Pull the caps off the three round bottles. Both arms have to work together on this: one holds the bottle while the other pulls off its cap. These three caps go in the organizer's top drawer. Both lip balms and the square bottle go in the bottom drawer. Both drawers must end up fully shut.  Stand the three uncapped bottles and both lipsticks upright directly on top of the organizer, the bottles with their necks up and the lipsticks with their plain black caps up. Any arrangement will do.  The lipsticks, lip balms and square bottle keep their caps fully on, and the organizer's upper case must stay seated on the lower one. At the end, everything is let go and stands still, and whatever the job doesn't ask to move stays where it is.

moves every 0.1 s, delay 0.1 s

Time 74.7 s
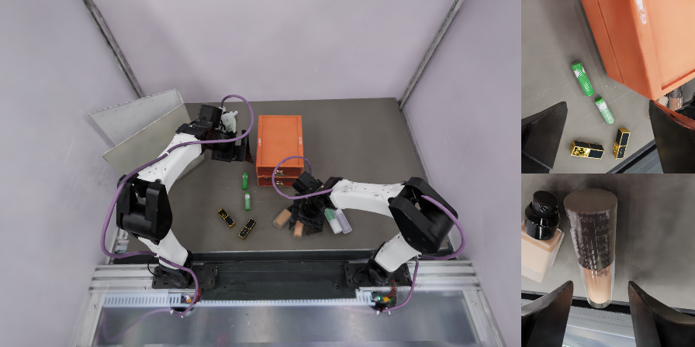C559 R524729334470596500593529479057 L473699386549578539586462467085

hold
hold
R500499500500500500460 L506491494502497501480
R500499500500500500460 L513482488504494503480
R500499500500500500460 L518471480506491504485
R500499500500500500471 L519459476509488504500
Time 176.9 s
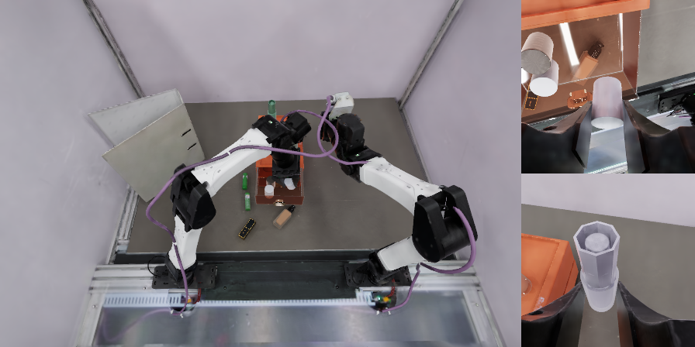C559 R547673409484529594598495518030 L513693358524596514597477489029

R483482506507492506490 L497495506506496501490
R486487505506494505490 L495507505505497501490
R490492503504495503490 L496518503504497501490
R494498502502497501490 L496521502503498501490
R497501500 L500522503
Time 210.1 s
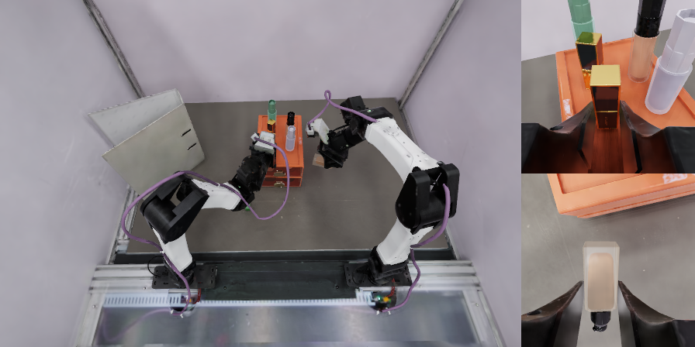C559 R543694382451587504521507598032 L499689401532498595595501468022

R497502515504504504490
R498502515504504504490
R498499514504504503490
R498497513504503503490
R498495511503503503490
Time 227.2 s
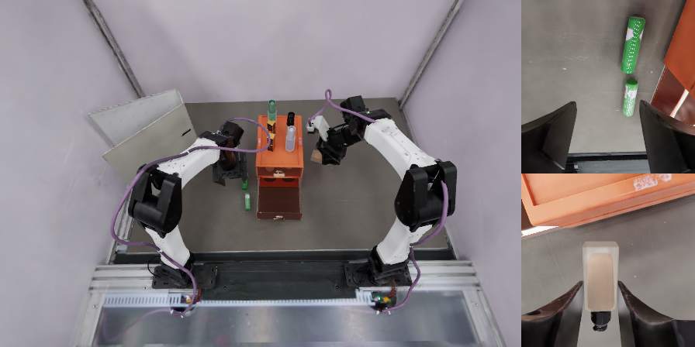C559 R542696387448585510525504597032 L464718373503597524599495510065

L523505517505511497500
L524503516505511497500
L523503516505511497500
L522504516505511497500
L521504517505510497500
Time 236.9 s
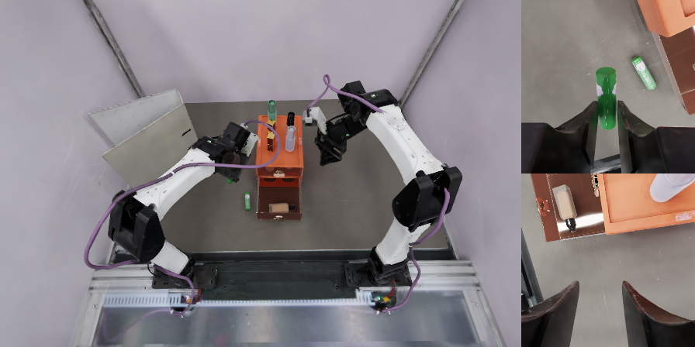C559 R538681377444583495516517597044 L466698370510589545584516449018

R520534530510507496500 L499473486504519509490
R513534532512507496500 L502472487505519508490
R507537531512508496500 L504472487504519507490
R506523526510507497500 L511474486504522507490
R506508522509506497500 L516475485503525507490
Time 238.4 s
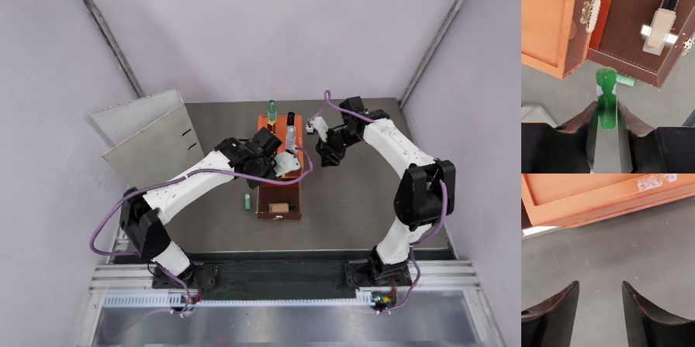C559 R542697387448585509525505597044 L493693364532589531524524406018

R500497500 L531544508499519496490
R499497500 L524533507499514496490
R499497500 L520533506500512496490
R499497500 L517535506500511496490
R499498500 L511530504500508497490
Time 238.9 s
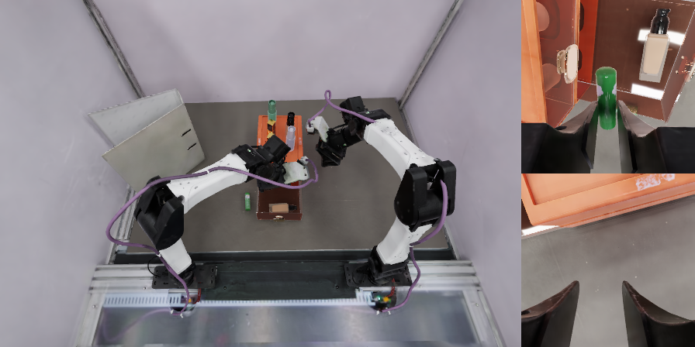C559 R542696387448585509525505597044 L501706366539589525510523403018

L507522502500506498490
L505511502500503498490
L504504502501502498490
L502517501
L501528500
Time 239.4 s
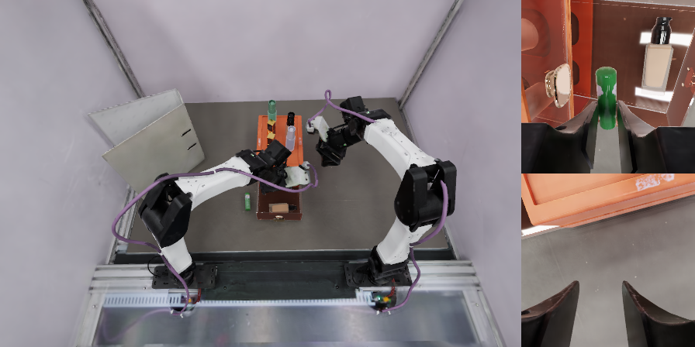C559 R542696387448585509525505597044 L503710367541588524506523403018

L500530499
L500530500
L502525501
L502522502
L502520501
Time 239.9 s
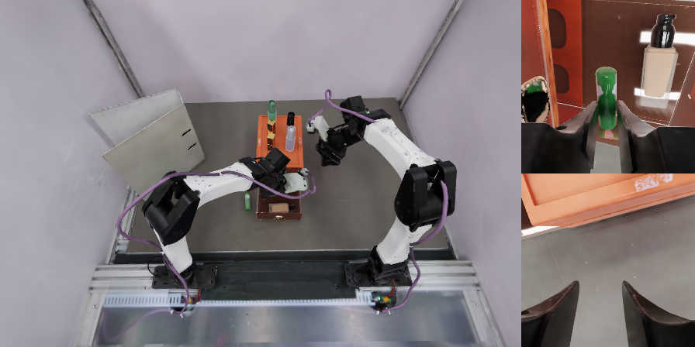C559 R542696387448585509525504597044 L502719366540589523506523403018

L501518501
L501513500
L500512500
L500513500
L499515499
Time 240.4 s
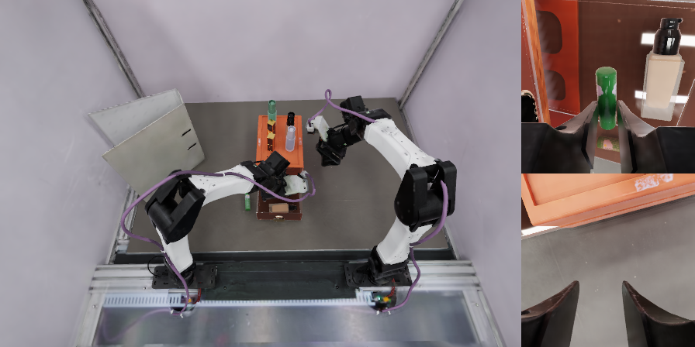C559 R542696387448585509525505597044 L503723367541588524506524403018

L498517498
L498515498
L498511498
L499508499
L498507498
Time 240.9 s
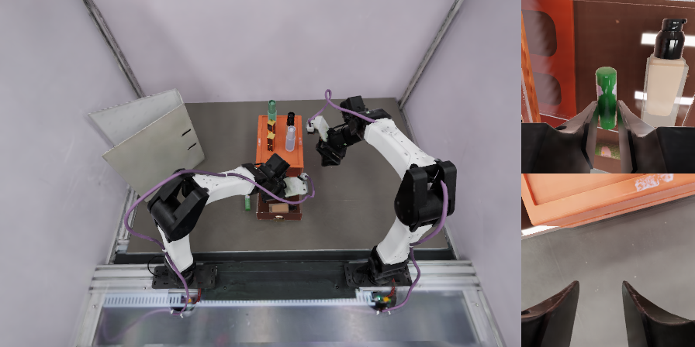C559 R542696387448585509525505597044 L503726367541588524506523403018

L498507498
L497507498
L497506498
L498504498
L500502499
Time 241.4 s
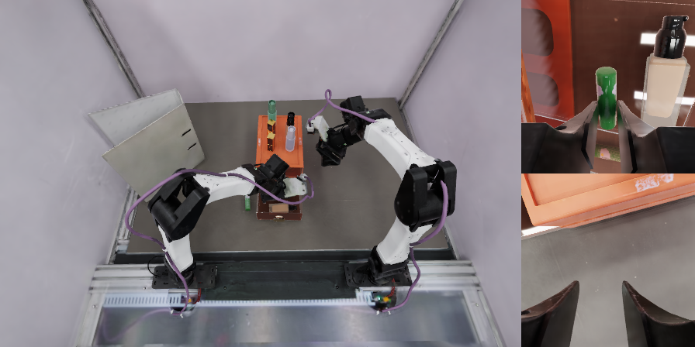C559 R542696387448585509525505597044 L502728366541588523506523403018

hold
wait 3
L501498501500500499514
L502497502501500499514
L502497502501500499513
L502497502
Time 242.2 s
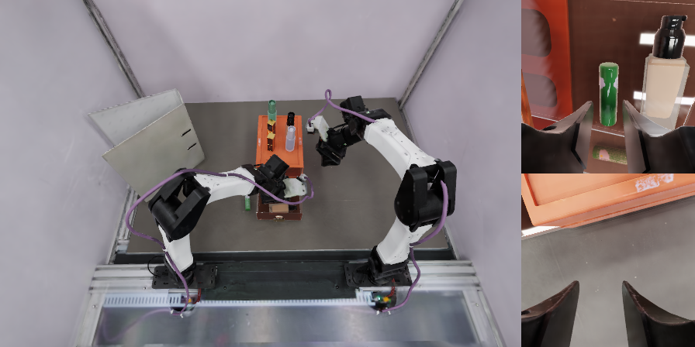C559 R542696387448585509525505597044 L503728366542588523505522403030

L500490500
L499483499499500500500
L499465499
L500446500
L500426499499499496500
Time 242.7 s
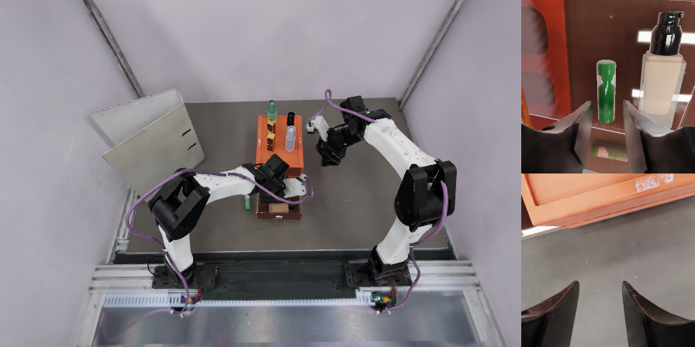C559 R542696387448585509525505597044 L502725366540589521505520402030

L498415496498497492500
L484421488493495487500
L473431482488492483500
L461458480486493481500
L456479480486495480500
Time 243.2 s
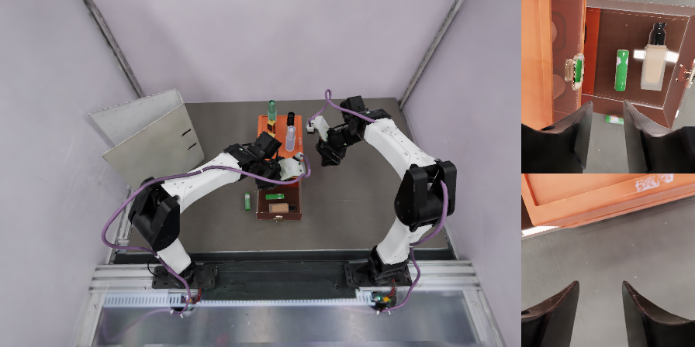C559 R542696387448585509525505597044 L498699367553582521514516402030

L461497479488498483500
L469509483491502484500
L477513490496505484500
L477516494499507483500
L486507497502506486500
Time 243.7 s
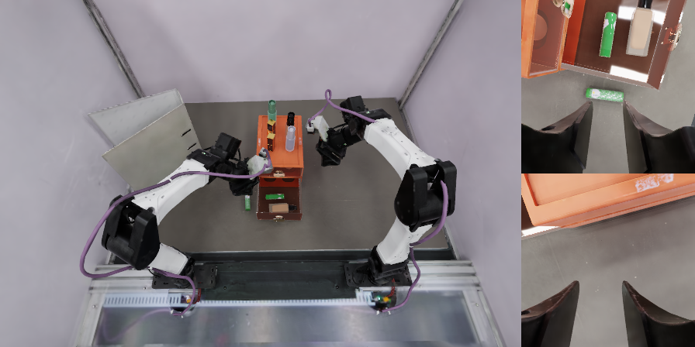C559 R542696387448585509525505597044 L482706362564576513521500402030

L490508499504508486500
L492511500506509486500
L488518498505509486500
L489515500504507488500
L495513500504508489500
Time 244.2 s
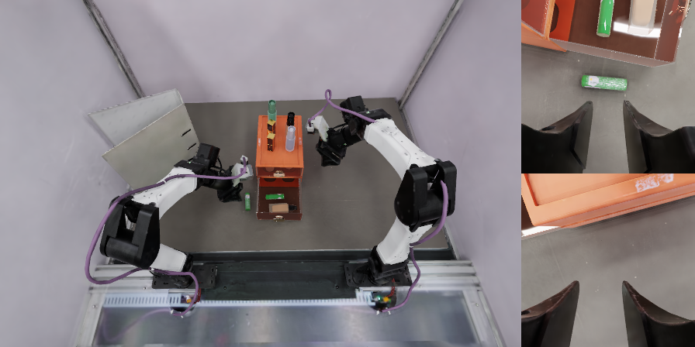C559 R542696387448585509525505597044 L473716361574567511517497402030

L499513499504508490500
L498514498503507491500
L498512497502506493500
L499508498502506493500
L500505498501505494500
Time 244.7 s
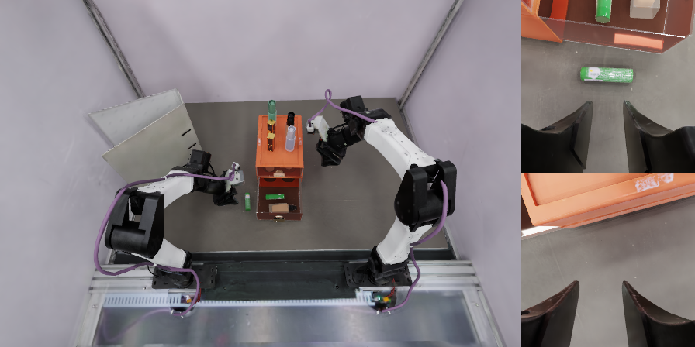C559 R542696387448585509525505597044 L471722362578561508511499401030

L500505497501504494500
L500505495500504495500
L500505495499504495500
L500505495499503495500
L501503495499503495500
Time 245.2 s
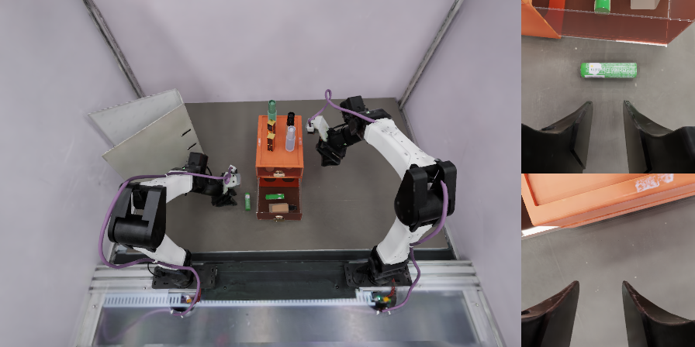C559 R542696387448585509525505597044 L470726362580559507508500400030

L502499495499502496500
L504497495499502496500
L504497495498501497500
L503497495498501497500
L503497494497501497500
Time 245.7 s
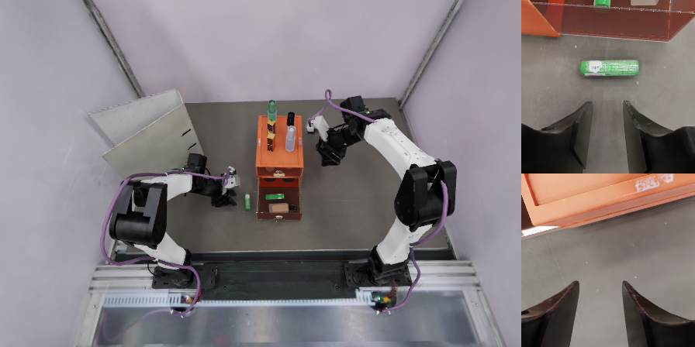C559 R542696387448585509525505597044 L470726363581558507507502400031

L503498494497501497500
L502498495497501498500
L501499495
L500500496
hold
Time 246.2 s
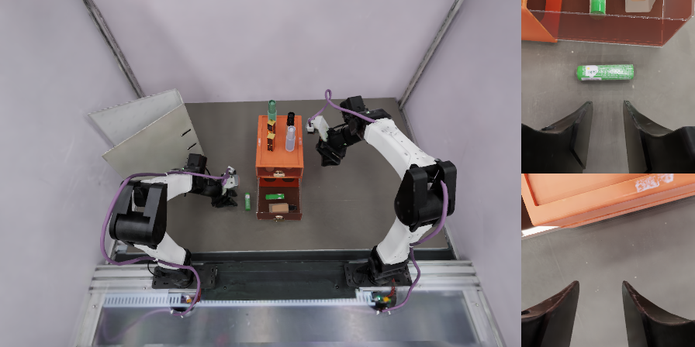C559 R542696387448585509525505597044 L471725361583556505506499400031

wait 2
L499500502
L499500502
L500500503
L500499503
L500499502
L500499502
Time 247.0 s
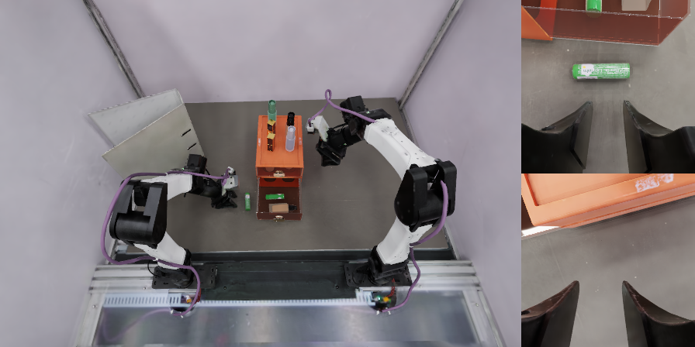C559 R542696387448585509525505597044 L470725361583556504506499400031

L500499503
L500499502
L500499502
L500499502
L500499502
L500499502
L500499502
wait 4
L508505503501499500540
L515509505501499500540
L516510505500499500540
L516514501498499501517
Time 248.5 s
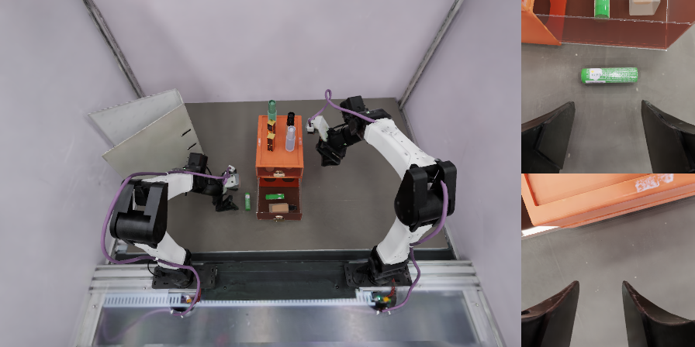C559 R542696387448585509525505597044 L473725363584555505505502400073

L512515499497498502512
L511515498498498502500
L509515496498498503500
L506515496498497503500
L505514497498497503500
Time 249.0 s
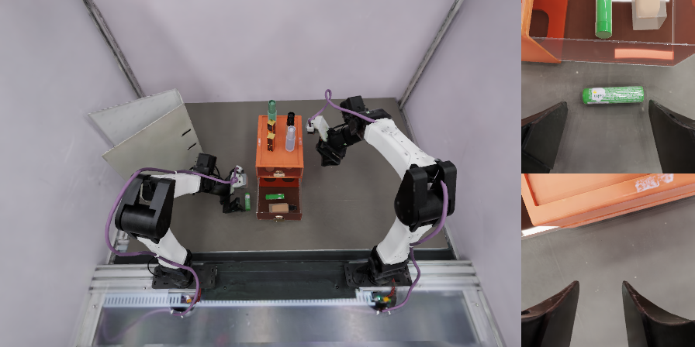C559 R542696387448585509525505597044 L478728364584554505505501400084

L505515497497497503500
L506515496497498503500
L505514495497498503500
L502512495498498503500
L499510495498497503500
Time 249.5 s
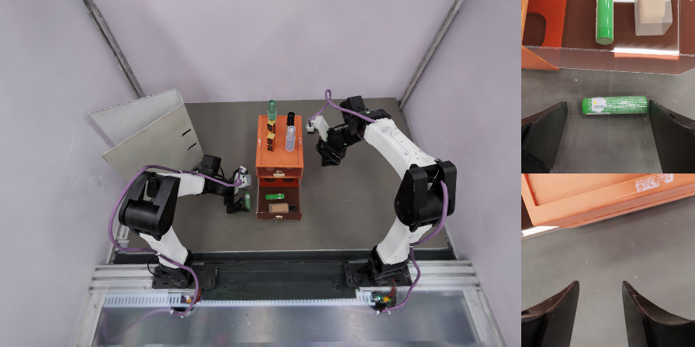C559 R542696387448585509525505597044 L481730365584554505505501400084

L498510495498497503500
L498510494498498503500
L498509494498498503500
L498508495498499503500
L499505497
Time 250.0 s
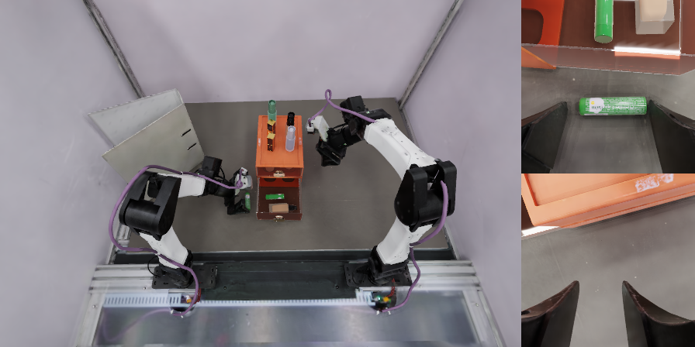C559 R542696387448585509525505597044 L481731364583555505506501400084

L499504498
L498504498
L498504498
L498503497
L502495502501500499460
